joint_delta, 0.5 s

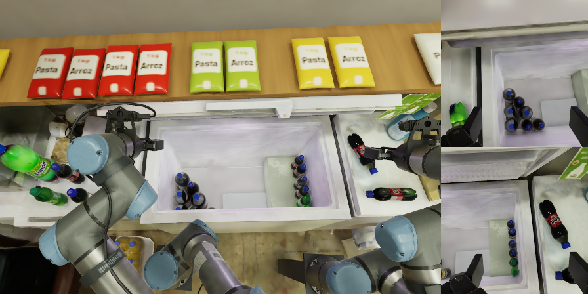R joints -72 -53 -113 -75 81 14, 373 -363 928, 50 0 -87, 2 -100 2, 87. L joints -45 -53 -111 -85 70 40, 371 359 926, 48 -1 -88, -1 -100 0, 88. Camera 66 84 1634, 39 5 -92, 5 -100 -3

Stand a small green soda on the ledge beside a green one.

L599423546404525729468
